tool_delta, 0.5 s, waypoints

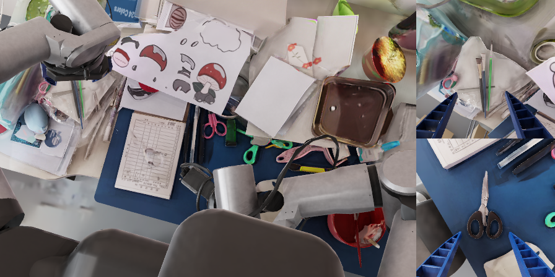R 37 1118 51, -6 100 6, 61 -1 79, 78. L -286 1074 318, -30 95 -10, 93 32 19, 76. Camera 1152, 0 98 18, 100 0 0

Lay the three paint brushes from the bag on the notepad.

R499501524500500499501 L500500500500500500499
